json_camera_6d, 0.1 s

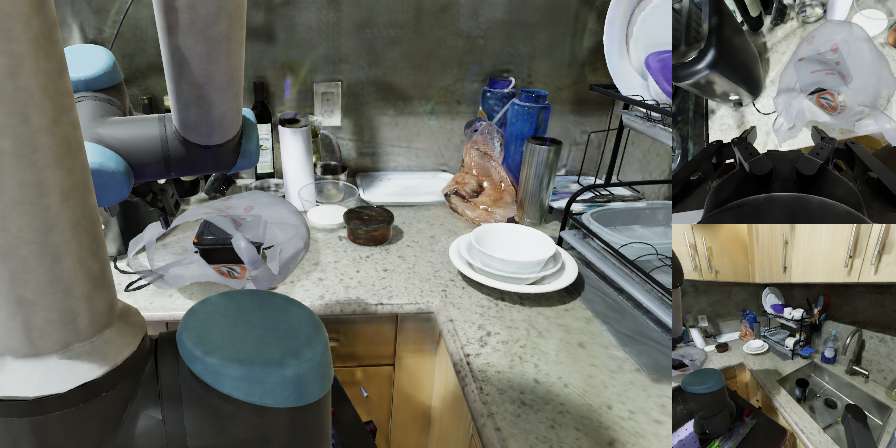R -320 -11 829, -8 60 80, 97 22 -7, 85. Camera 511, 0 -90 -44
{"arm": {"position": [-0.320, -0.011, 0.829], "rotation": [0.218, -0.770, 0.600, 0.973, 0.222, -0.068], "gripper": 0.085}}

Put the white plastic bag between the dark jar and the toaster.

{"done": true}
